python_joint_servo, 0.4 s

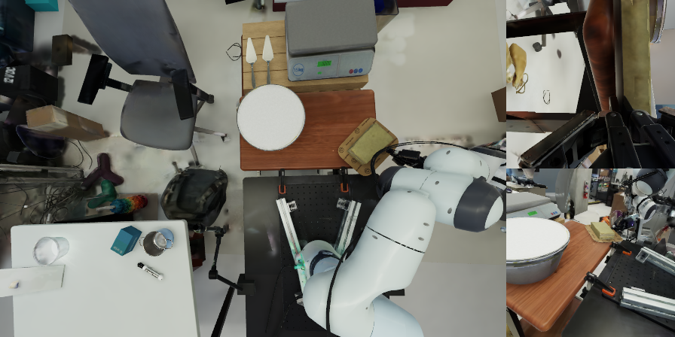R joints -22 83 -53 -85 102 51 -68, 436 -311 4, 48 85 -20, 15 15 98, 6. Camera 298 204 844, 8 8 -99, 0 -100 -8
arm.servo_j([-0.377, 1.450, -0.931, -1.492, 1.788, 0.892, -1.179])
arm.gripper.move(0.006)

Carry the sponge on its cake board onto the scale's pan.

arm.servo_j([-0.365, 1.415, -0.933, -1.522, 1.773, 0.886, -1.177])
arm.gripper.move(0.000)
